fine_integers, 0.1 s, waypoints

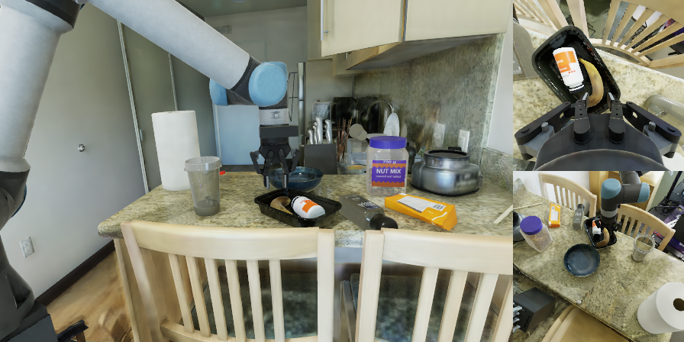R 575 -243 95, -1 1 -100, -58 82 1, 38. Camera -104 -578 331, 84 48 -26, 49 -87 -6
57542,-24315,9465,9468,-29892,-122,3787

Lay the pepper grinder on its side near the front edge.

57606,-24458,10726,9527,-29996,-76,6782
